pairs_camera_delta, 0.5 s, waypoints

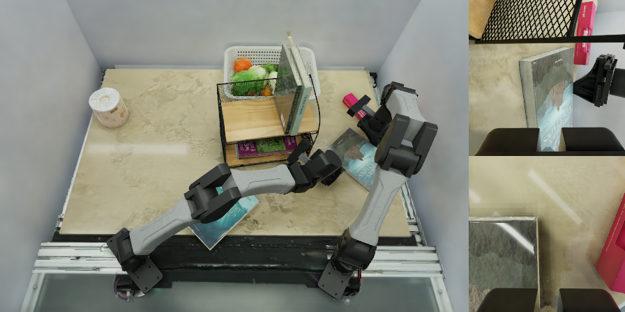R 506 -36 1083, -5 44 90, 74 -59 33, 0. L 352 47 974, 62 -25 75, 43 -69 -58, 0. Camera 939, 1 -49 -87

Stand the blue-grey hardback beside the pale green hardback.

R: position x=-33 y=+24 z=-20 rotation rx=+0.5 ry=-0.2 rz=+0.3 | L: position x=+0 y=+0 z=+0 rotation rx=+0.0 ry=-0.1 rz=+0.0
